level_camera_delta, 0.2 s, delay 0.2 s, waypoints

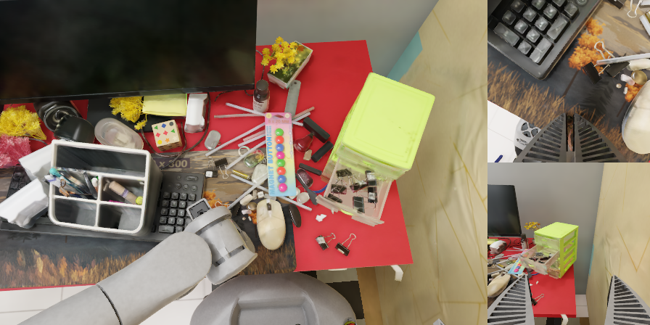R 355 591 -53, -5 38 92, 100 -2 6, 119. L -39 820 65, -1 100 3, 84 0 54, 9. Camera 841, 0 95 32, 100 0 0

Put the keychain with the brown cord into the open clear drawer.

L500463500499499500495
